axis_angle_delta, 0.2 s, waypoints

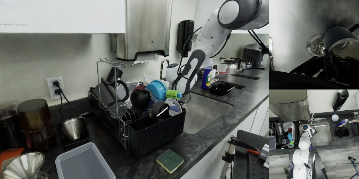R 553 -333 -52, -3 -23 -97, 99 -12 0, 6. Camera 246 554 446, 55 -76 -35, -81 -59 -1

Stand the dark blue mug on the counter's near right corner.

position: -0.4 0.4 2.1; rotation: 0.98 0.22 0.01 0.4; gripper: 0.0
